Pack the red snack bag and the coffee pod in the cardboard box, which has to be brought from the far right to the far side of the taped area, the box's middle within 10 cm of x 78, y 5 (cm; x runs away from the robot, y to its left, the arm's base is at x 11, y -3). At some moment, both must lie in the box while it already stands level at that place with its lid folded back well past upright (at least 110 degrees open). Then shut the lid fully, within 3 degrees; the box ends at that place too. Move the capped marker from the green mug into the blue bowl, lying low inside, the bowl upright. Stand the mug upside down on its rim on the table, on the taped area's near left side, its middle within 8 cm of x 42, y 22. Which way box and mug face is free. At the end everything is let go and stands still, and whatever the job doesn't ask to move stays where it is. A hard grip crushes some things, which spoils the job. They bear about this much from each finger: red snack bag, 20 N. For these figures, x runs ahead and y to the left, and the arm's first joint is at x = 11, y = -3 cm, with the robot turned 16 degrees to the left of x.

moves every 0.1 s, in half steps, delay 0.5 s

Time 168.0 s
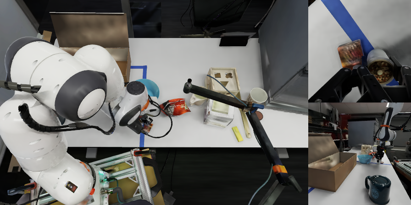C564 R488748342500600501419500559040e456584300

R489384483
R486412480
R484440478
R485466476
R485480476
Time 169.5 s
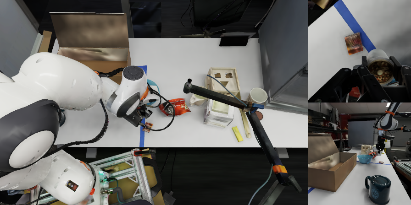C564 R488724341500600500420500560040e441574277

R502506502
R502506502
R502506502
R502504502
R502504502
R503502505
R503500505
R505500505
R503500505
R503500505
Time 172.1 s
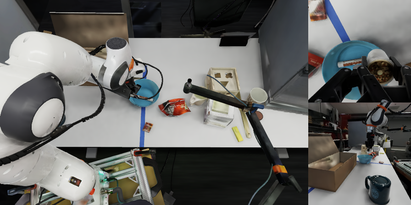C564 R473717370501600501410500543040e440576286

R459482581496486501490
R462484578496486501490
R459482581498486502490
R459482583498486502490
R460482579496486501490
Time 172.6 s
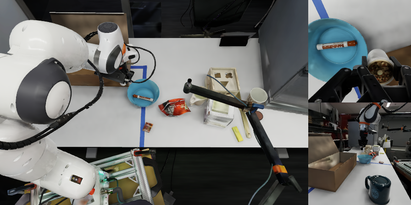C564 R464714385501600501406500535040e440578292

R459484581496486499490
R458484585496486499490
R459486583498486500490
R459506581498488502490
R462526580496488501490
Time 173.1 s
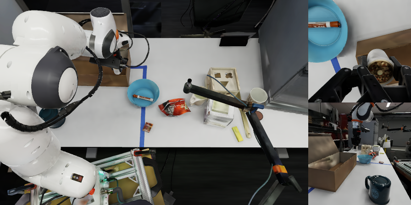C564 R456710400500600501403500526040e441581300

R468536571496488501490
R478560554496492501490
R485576538496494501490
R492582525
R498588520
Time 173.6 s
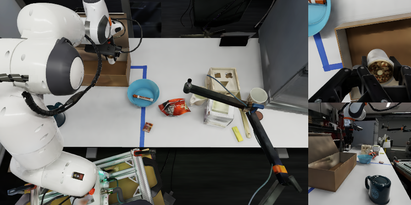C564 R449708413500600502401500517040e441585308

R498590516
R501588513
R502588511
R504588511
R503580513
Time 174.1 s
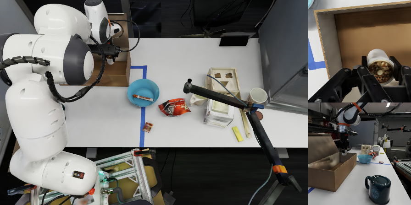C564 R444721422500600499401500511040e442594320

R503566513
R503556513
R503536513
R504524511
R506508512505500497524
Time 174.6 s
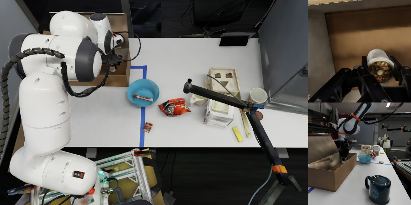C564 R443739422499600498401499511040e444602328

R504508509503500497524
R505508507503500497524
R505506505502502498517
R505502507502502498508
R505498507
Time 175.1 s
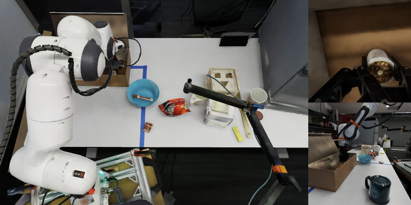C564 R443748422499600498401499511040e444608332

R503496507
R501496504
hold
hold
hold
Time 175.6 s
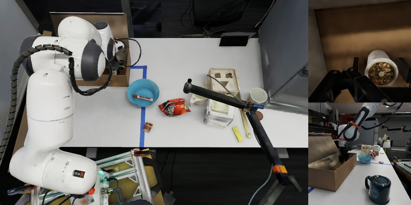C564 R443749423500600499401500511064e444608333

hold
R500458498
R500418498
R499378496500500500525
R499352487498500502525
R494340480495500503522
R490342473495500505513
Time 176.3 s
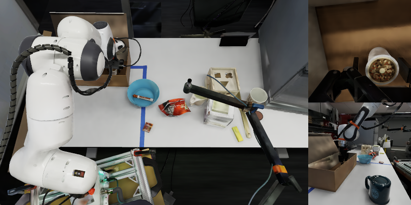C564 R444749424500600500401500512064e444609333

R489348469495500505505
R489354469495498505500
R489398469494498507500
R488440471496496507500
R490476473496496509500
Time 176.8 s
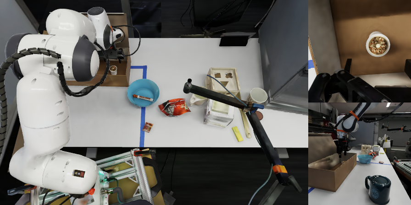C564 R445729427503600502401502512087e442600326

R490496473494496509500
R490500473494496509500
R489498475494494509500
R490496479497496505500
R495494485
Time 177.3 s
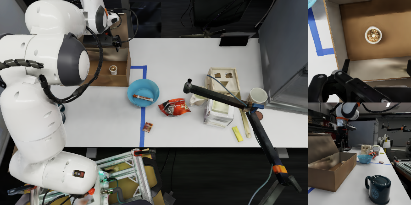C564 R445708427504600502401503513089e440591317

R496492489
R497492493
R498494498
R500498500
hold
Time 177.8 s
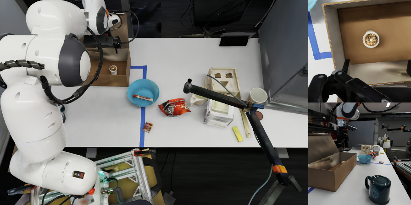C564 R444708424500600500401500512089e441591317

R502504502
R502504502
R502502502
R502502502
R502502502
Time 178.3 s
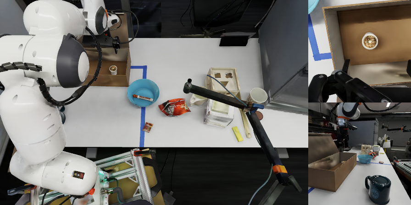C564 R444707423500600500401500511089e441590315

R502502502
R502502502
R507504504502504500500e502502502
R520508502506514501500e505498497
R543514501512528501500e510494490
R566520498520546502500e514488483
R589522487526562502500e517482471
R608518475532576503500e517476461
R622512460536588504500e515470450
R632504443539596507500e513466443
R635496428543600510500e510466439
R632488413543600510500e508466436
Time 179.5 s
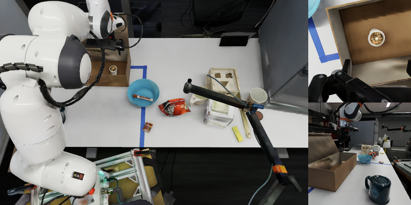C564 R448709424500600504402499521089e442590315

R624480403543596510500e504466435
R611474398543590510500e501468439
R595470398541582509500e499472442
R576470406537570508500e495476450
R554472422529556507500e493480457
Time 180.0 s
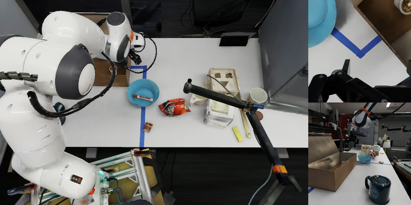C564 R477714418506596528432483571089e447586308

R531476445521540507500e493484468
R509480471513522505500e493488478
R494484492510510502500
R492486500506504501500
R491490504
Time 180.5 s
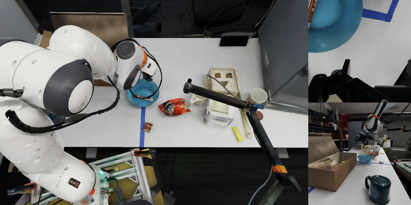C564 R499711402520588543474462589089e449582300

R491490504
R491490504
R493492505
R493494503
R496498501
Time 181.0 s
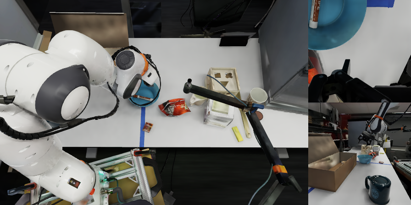C564 R504710394526585546490454589089e449581297

hold
hold
hold
hold
hold
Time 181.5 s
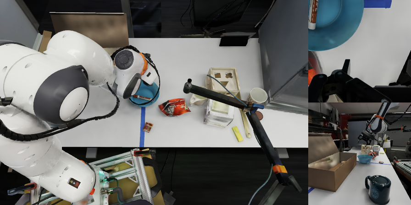C564 R503708395526584547491453588089e448580296

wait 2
R518502475
R531504452502498500500
R544508430
R553510418502496500500
R554512414504496499500
R549514419
R541522427504496501500
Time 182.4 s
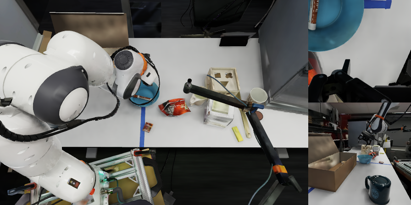C564 R503709394526584548490453588089e449580295

R535528436503496503500
R538534441505496503500
R541540444507496504500
R540548448507496504500
R542552448506494501500
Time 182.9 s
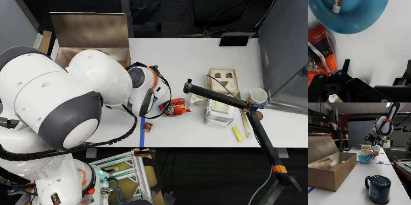C564 R513711378525583549488453587089e458580287

R542556452506494501500
R538552459504492499500
R534546467504492499500
R528534484504494499500
R529528490504494499500
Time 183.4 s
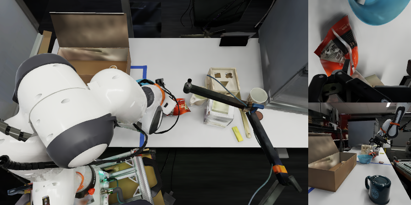C564 R519717365524583551487451586089e466582283

R530524494503494497500
R530522492503494497500
R530522492503496497500e541526481
R528520494503496497500e542526479
R528520494505496497500
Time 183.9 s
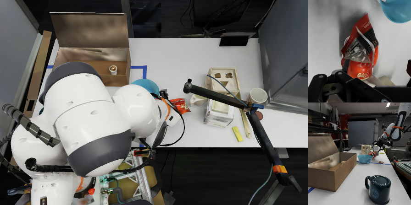C564 R523724356522583552487450586089e475586281

R528520496
R525518497
R523514505
R523508509
R520506511
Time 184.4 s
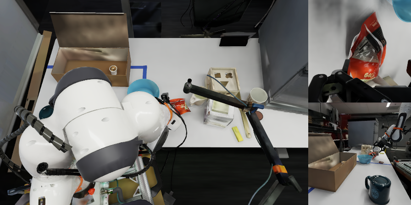C564 R525727353522582552485450585089e479589279

R520504511
R520504511
R520504511
R519506508
R513506507
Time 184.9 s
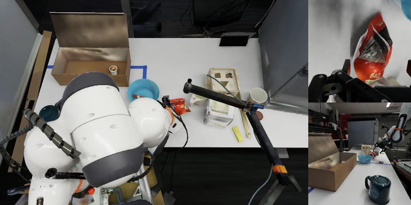C564 R526729351521582553485449585089e482590277

R505504505
hold
hold
hold
R500496498
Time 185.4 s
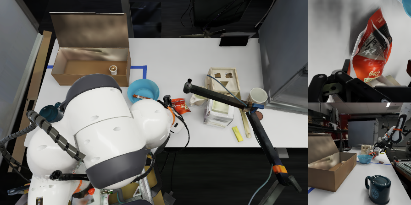C564 R528730352522581554484449584089e483591277

R500496498
R500496498
R498498498
R499498496
R498498498
R498498498
R507512506498498502500
R515528516497496503500
R521542523497496505500
R526554530498494508500
R523560534498494508500
R519562535501494506500
R513560534501494504500
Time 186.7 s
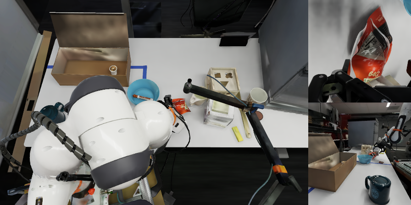C564 R529730353522581554484448584089e485593277

R509556533499494504500
R505546524
R508542520
R507540516
R507538514
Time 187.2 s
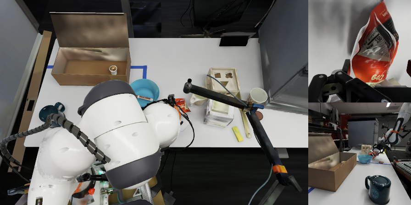C564 R533735356520582554484449584089e490597277

R506534512
R506532512
R506532512e519526508
R504532509e519526506
R502532511
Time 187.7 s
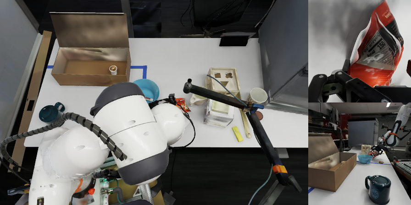C564 R534741360517582555483448584089e494603279

R499530512
R500524510
R500520508
R500518508
R498518508
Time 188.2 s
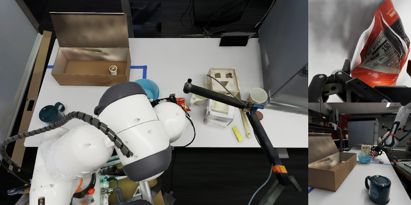C564 R535744362518582554483448584089e496605281

R498518508
R499516506
R499514504
R500510500
R501506496
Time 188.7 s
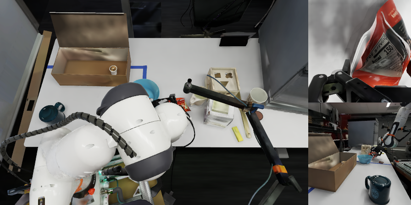C564 R535745362518582554483448584089e497606281

R499502496
R499500496
R499500496
R499500496
R499500496
